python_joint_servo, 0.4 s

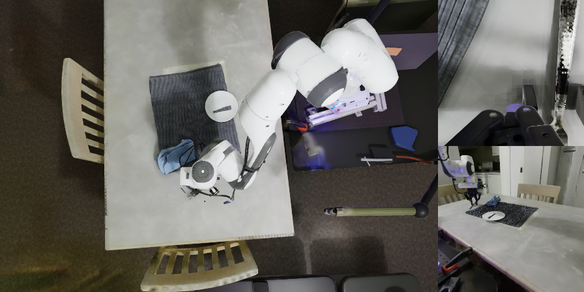R joints 19 43 12 -102 -15 145 2, 558 337 12, 0 0 -100, -59 80 0, 36. Camera 522 458 1354, -2 -20 -98, -100 7 1
arm.servo_j([0.334, 0.750, 0.216, -1.785, -0.256, 2.527, 0.042])
arm.gripper.move(0.036)

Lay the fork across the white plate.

arm.servo_j([0.339, 0.756, 0.212, -1.782, -0.257, 2.531, 0.047])
arm.gripper.move(0.032)
